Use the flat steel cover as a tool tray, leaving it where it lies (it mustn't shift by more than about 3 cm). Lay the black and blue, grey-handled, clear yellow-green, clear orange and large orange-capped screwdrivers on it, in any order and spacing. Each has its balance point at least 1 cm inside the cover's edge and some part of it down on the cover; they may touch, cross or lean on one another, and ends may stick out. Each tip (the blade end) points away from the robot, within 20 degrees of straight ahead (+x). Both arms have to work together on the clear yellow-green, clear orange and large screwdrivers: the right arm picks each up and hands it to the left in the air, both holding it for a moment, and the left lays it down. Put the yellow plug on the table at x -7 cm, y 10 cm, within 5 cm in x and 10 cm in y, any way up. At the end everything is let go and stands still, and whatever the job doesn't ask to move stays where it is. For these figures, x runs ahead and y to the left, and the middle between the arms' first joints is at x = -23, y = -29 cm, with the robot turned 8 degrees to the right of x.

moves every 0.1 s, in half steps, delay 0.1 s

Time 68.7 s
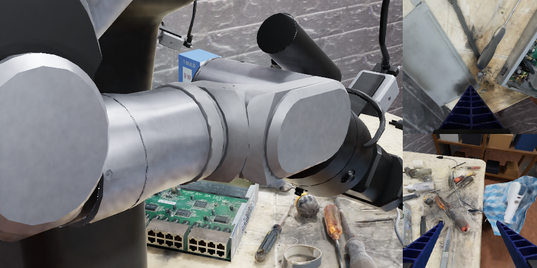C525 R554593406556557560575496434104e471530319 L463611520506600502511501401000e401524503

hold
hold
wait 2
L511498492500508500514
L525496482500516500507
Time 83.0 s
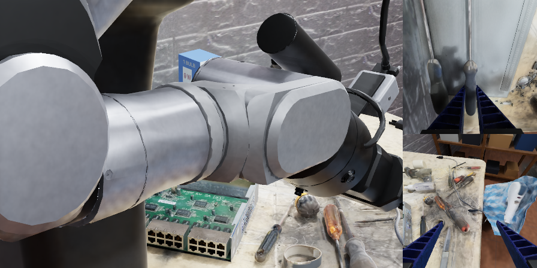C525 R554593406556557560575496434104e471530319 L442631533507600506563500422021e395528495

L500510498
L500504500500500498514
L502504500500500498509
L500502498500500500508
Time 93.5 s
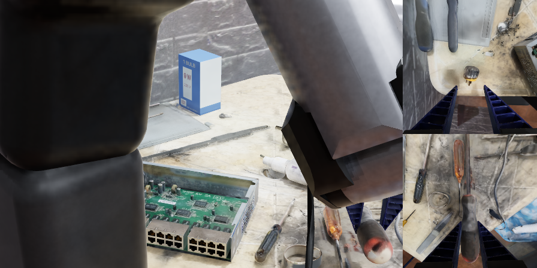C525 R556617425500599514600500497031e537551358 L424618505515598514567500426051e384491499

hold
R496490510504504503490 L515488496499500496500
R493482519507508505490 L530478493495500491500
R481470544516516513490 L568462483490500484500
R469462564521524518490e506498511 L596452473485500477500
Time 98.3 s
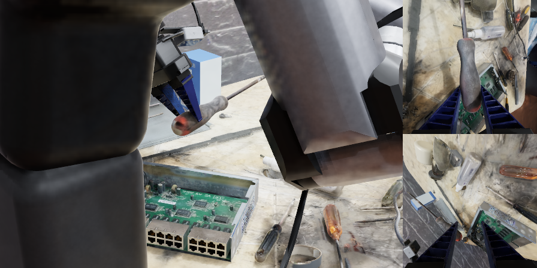C525 R535602467480580557490556418047e533553367 L495608496554583487555453431036e402515508

R526526466474554524500 L432504534512504516490
R524526465476556522496e492504489 L432504532512504516490
R525526468476558521500e494502487 L430506531512504516490e481470495
R524530465477556519500 L430508531512502516490e481474495
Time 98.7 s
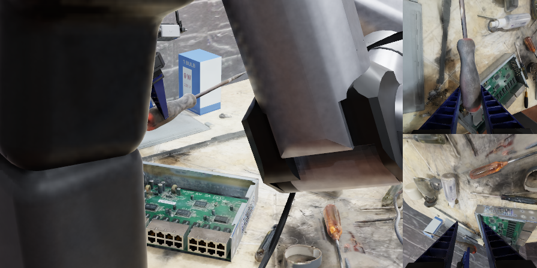C525 R540606461486586549447535423045e529555366 L479610503543590494559467426036e398506509

R522528467479556519500 L430512531512502516490
R524528465479560519500 L430514529512504516490
R524530467479560517500e491504492 L430516529509504518490
R521532469482560513500e493502491 L431524527509502518490
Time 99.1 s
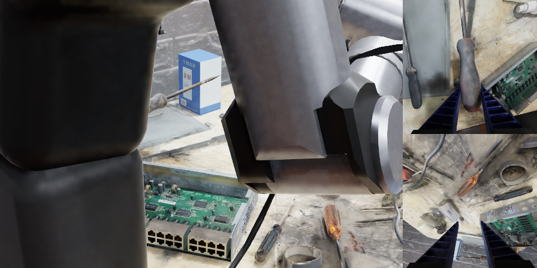C525 R545611455493592539415515449044e525556367 L465612510531595501560481423036e395502508

R523534469482560511500 L432530530511502518490
R516534474484558512500 L438540522509502518490
R516536476486558510500 L448546518510504516490
R511530482489542506495e505498495 L468538509506502511490
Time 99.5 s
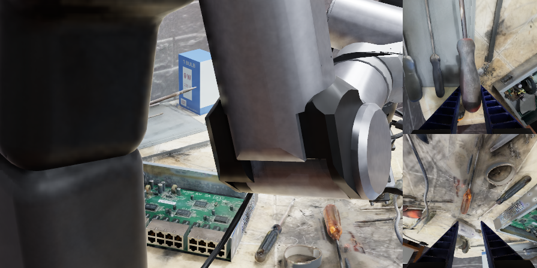C525 R549616451500595530401503490044e522557367 L451619517519598509560495420036e395502508

R504524488493526505495e524494488 L486528502503500507490
R507514493496510499500 L500512500
R503508496
R505504495
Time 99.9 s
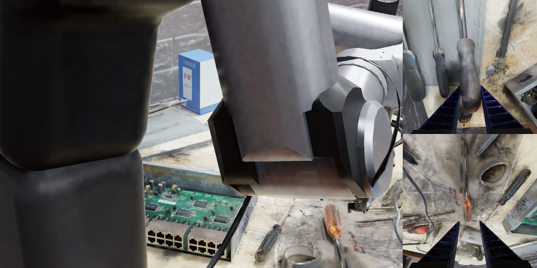C525 R550619449501596526400499507039e522557367 L448624517514598511560500420036e395507507

R505506495
R505506495
R503506494
R503502496
R502502498
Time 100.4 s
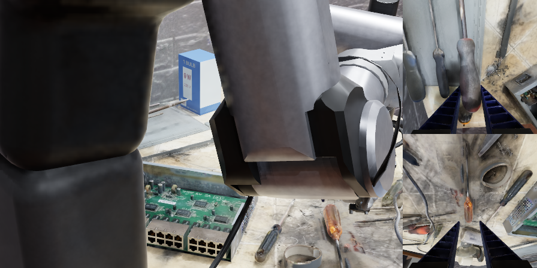C525 R550620449502597526400500507039e522557367 L448624517514598511560500420036e395507507

hold
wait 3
R501512504 L500510500
R501522506 L500518500
R502544511 L498532502
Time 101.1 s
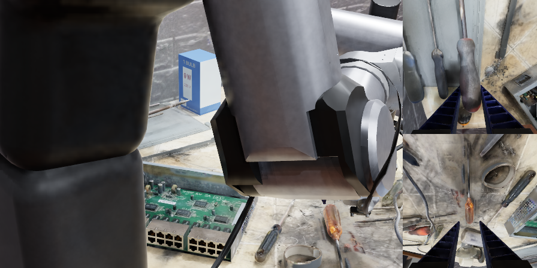C525 R551622449502597526400500507039e523557367 L448625517515598511560500420036e395508506

R503558517e523492510 L498540502
R500556514e527490508 L498532502
R503548509 L498520502
R499528506498500500490 L499510504
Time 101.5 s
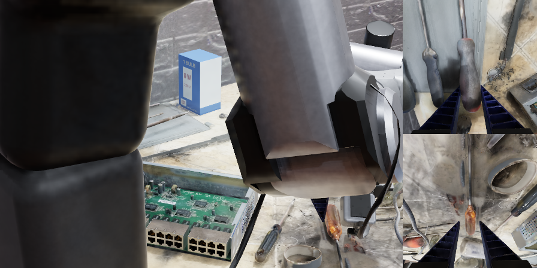C525 R551632452502597526400501507039e526556368 L448631517515598510560500420036e396513505

R498514502500500500490 L498504502
R497504504500500500476e521492495 L498502502500502500514
R498502500500500502481e525490494 L498502502500502502507
R502488500500498500483 L496482499500500502510
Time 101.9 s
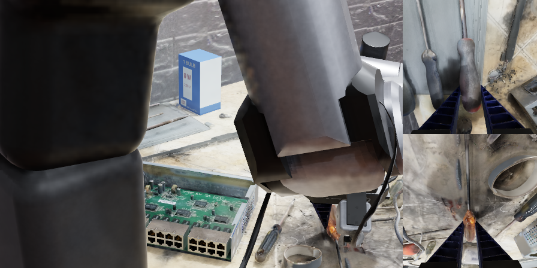C525 R551635453502597526400500508023e527555369 L448632517515598510560500420041e396513505

R500478500500500500483 L494462499
R500446502500500500478 L494442497
R500422502500500500478 L493432495
R503428507502500498478e524490492 L497452495
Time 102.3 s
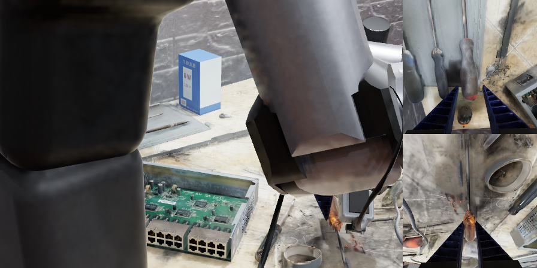C525 R551628452502597525400500508023e530554368 L447623517514598511560500420047e395507507

R503448507e521490493 L498476498
R500476500 L498492498
R497490504
hold
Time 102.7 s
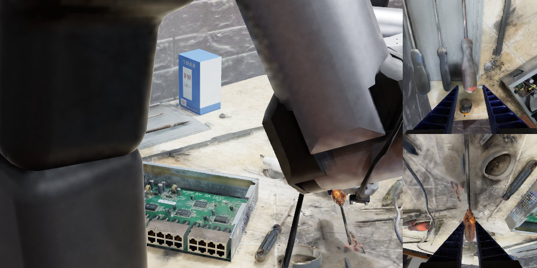C525 R551619453502597526400500508023e533553367 L447618517514598511560500420047e394501508

hold
R498494502502490500490 L505492495498500498500
R497488504502478498490 L509484491497500493500
R494478509505458497490 L529472482494500487500
R487468518509440495490 L543464474492500485500
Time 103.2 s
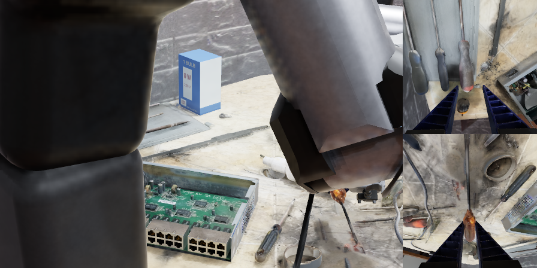C525 R550617453499596527400501495023e536552367 L449616515518598509560496420047e394499508

R484470522511436494490 L556464468491500480500
R480476525511434492490 L556470465489500480500
R477480527513434492490 L559474463489500482500
R477482529516434490490 L561476463491502482500
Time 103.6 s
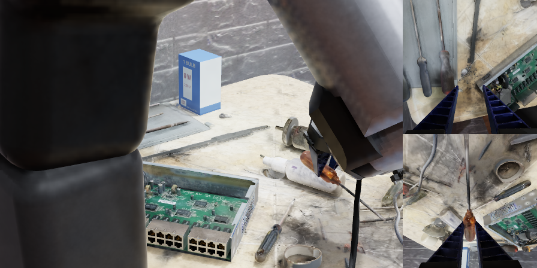C525 R545612458489594532414507449023e543547368 L460609509531595502559483421047e394495508

R477486529516436490490e512488524 L565476462491502480500
R475486528518436491490e510490528 L565478462489500480500
R473486530520438491490 L567478462489500480500
R475488530522438489490 L565480464489500480500
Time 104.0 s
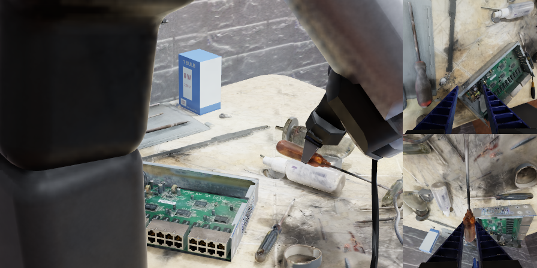C525 R540609463479591536449521417023e546544373 L473605501543590495555469423047e395497508

R473490532524438488490 L565482462489500480500
R473490532524438488490 L565484462489500480500
R471490532526438488490 L567484462489502480500
R473492532529440486490 L565486464489502480500
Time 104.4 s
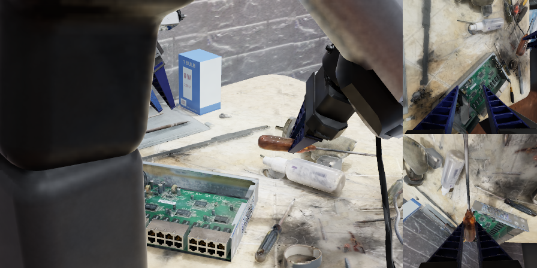C525 R534606469469586540495540409023e548542379 L486601493556582488550455426047e395504508

R471494532531442487490 L564490466489500482500e506554487
R471492532531442487490 L565492464489500482500e508558485
R471494532533444485490 L566494466489500482500
R470494534535446485490 L566500466489500482500
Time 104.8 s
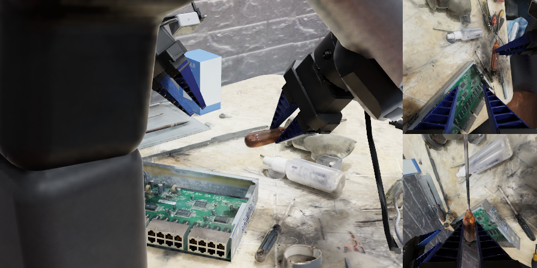C525 R528605476459580543538558428023e548540385 L500599485566572481542443430047e397515506

R471496530535448485490 L564514470490500484500
R475496530535450485490 L563524472492500487500
R482498521524466490490 L556534479495500493500
R490498515513482496490 L552540482
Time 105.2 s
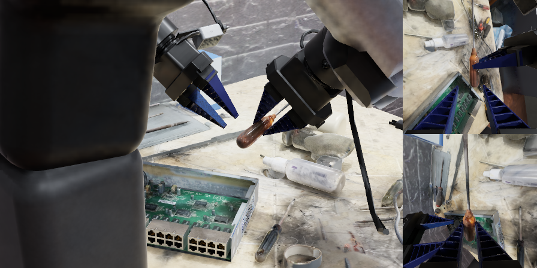C525 R523604481451574546565566463023e546539390 L513601479574563476536434434047e403526503

R495500507506492499490 L534532491
R497500504 L519520495
L506510499500500500460
L500504498500502500460
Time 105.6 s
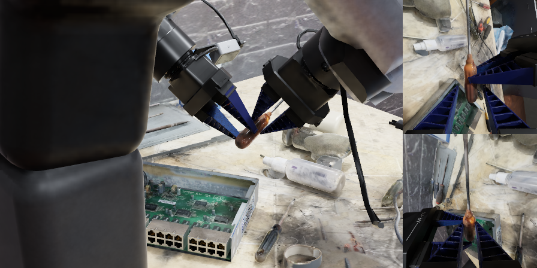C525 R522604483449573546568566469023e546539392 L519607477574563476536433434040e409533501

L500502500500502500468
L500502502502500500478
L500502500502500500478
L498502500500500500478
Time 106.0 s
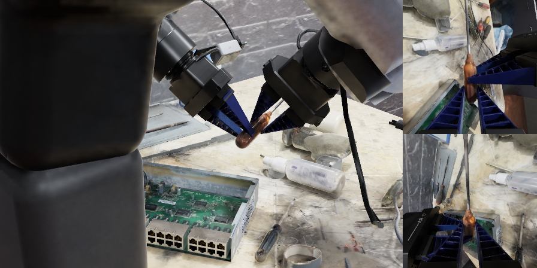C525 R522604483449573546568567470023e546539392 L520607477574563476535433434023e409533501

hold
hold
hold
hold
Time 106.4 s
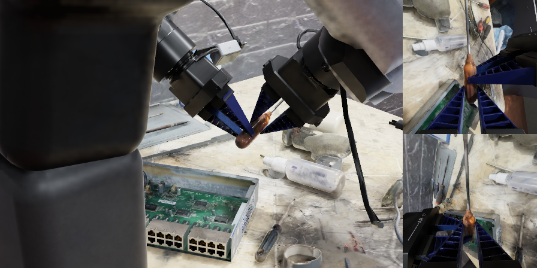C525 R522604483449573546568567470023e546539392 L520607477574563476535433434023e409533501

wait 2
R500498500500500500514
hold
R507488493500500500514
R517484484 L499498504
R527474470497500493500 L480498525503500507490
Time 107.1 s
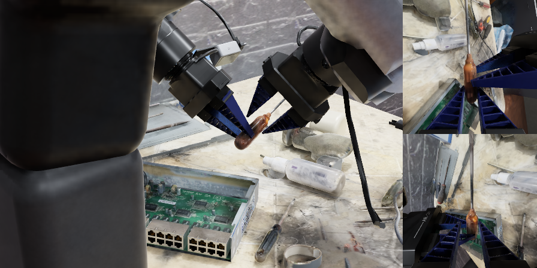C525 R522602482449572546568567470036e547538391 L519607477574563476535433434023e409532502

R529470458495500491500 L462500545506500513490
R522488453492498485500 L442500572509500518490
R510510451489498478500e524490467 L429498588513500522490
R498524449488496476500 L419502598514500527490
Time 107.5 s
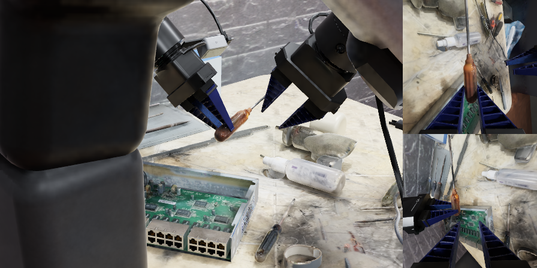C525 R527598475455578543573560466037e551537384 L509608488566572479543441431023e407524506

R500528449486496475500 L420500594512500524490
R496528451485496477500 L417506600514498527490
R498530451485496477500 L417508598514498527490
R498532451485496477500 L420508596512500524490e491470505
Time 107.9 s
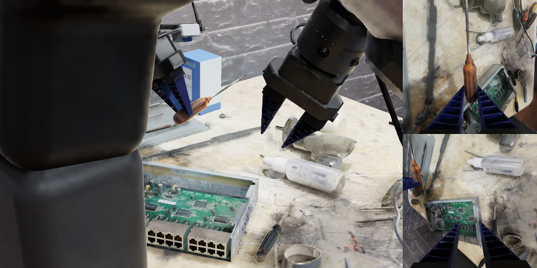C525 R527603465469588535582544463037e554536381 L491610507551585486553457427023e404512511

R497534453485496477500 L417510598512500526490e493480503
R495534453485496477500 L415514600512498526490
R495534453485496477500 L417514598512498526490
R495536457485496477495 L418520596512498526490
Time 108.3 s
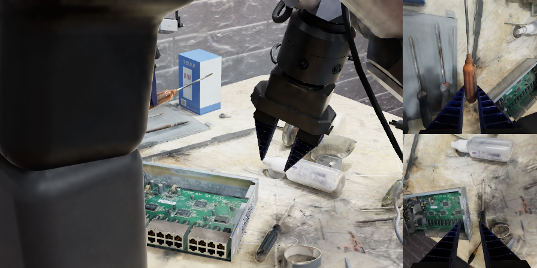C525 R527609456483595525588526460037e553537380 L473612527533594494559474424023e403508512

R497538457483496477495 L418528594512500526490
R496538461485496479495 L425542585512500526490
R499536467485496479500 L433552576512498524490
R500528478488498484500 L458546550507498517490
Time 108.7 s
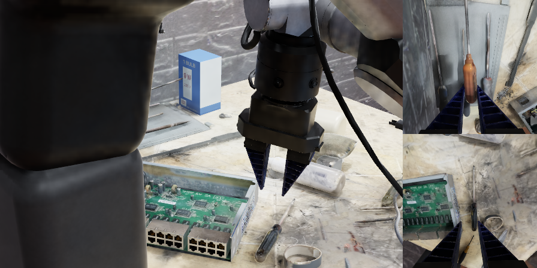C525 R526617449498599514591508460032e551538383 L457619545514599503562493422023e407510513

R502520486494498489500e484510510 L475536528504498511490
R505512493497500493500 L496516512
R501508494 L499504504
R505504497 L504500503
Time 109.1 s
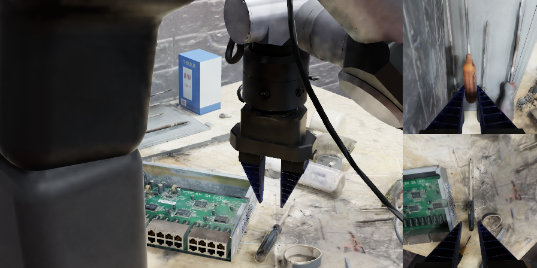C525 R525620447504599511592501461032e548540385 L452625550507600506563500423023e411515513

R505502495
R503502494 L504500499
R503502496 L504498499
R503502496 L504498499
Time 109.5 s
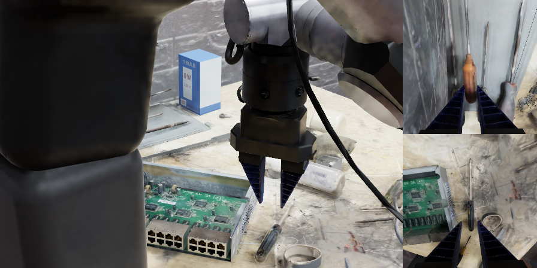C525 R525620447504599510592501461032e548540385 L452625550507600506563500423023e411515513

R502502498
hold
hold
hold
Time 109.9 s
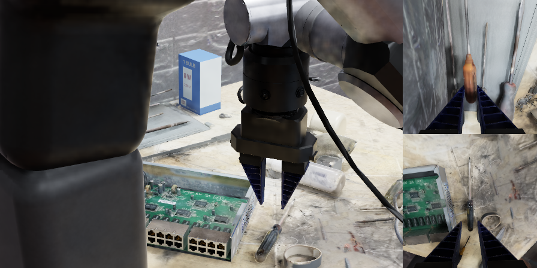C525 R526620446504599510592500461032e548540385 L452625550507600506563500423023e411516513

hold
R502512500 L500510500
R502524500 L500518500
R500544502 L500532500
R499560504 L498540502
R502558502 L496534499
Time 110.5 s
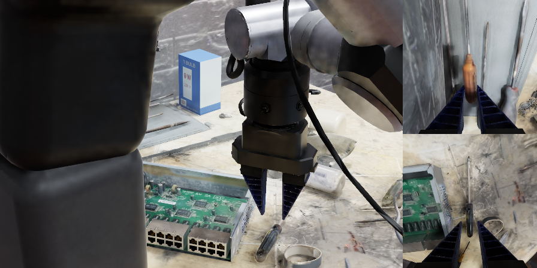C525 R526626447504599510592500461032e546542385 L453630550508600506563499423023e413518512

R502548500 L496520501
R502528502500502500492 L498510502500500502514
R500514500500502502492 L498506500
R497504504500500502481 L498494498500502500508
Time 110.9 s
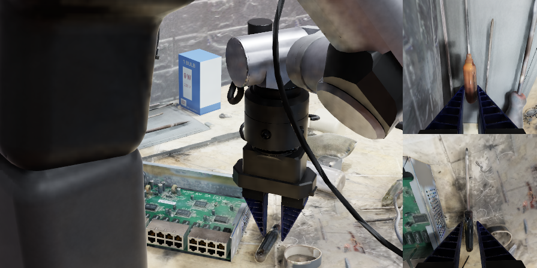C525 R527635447504599510592500460027e543544386 L452633551507600506564500423029e415521511

R497500504500500500485 L496482497
R497486504500500500482 L494452497
R500476502500500500482 L495430495
R501446506502500500482 L496442497
